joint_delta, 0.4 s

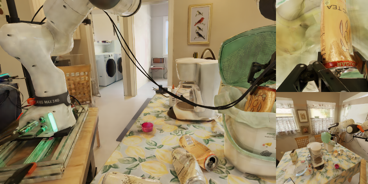R joints -27 54 1 -55 26 98 -85, 708 -217 226, 4 49 -87, -81 52 26, 58. Camera 260 -633 383, 12 96 -27, 99 -14 -4

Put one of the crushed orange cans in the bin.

R490580507564514486532499
